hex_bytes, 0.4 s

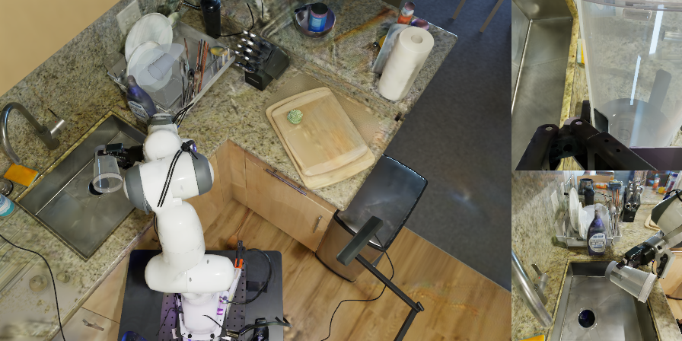R -550 1333 724, -98 18 -2, -18 -98 4, 80. Camera 1482, 0 89 45, 100 -1 0

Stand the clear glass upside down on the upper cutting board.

71E81C4937E56972538E7
